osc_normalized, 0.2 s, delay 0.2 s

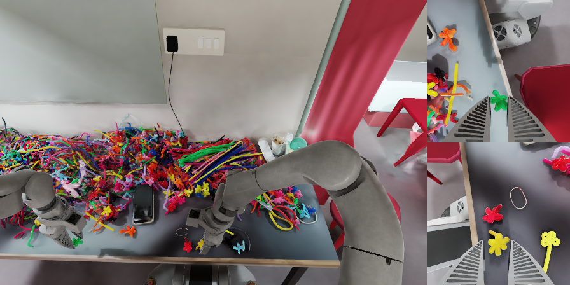R 416 -7 26, 4 21 -98, 99 -16 0, 46. L 392 443 75, 0 0 -100, -96 28 0, 30. Camera -4 -22 962, 72 -1 -70, 2 -100 3

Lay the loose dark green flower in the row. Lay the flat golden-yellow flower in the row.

[0.004, -0.016, 0.164, 0.002, -0.005, 0.000, 0.21, 0.000, 0.000, 0.000, 0.000, 0.000, 0.000, 0.55]
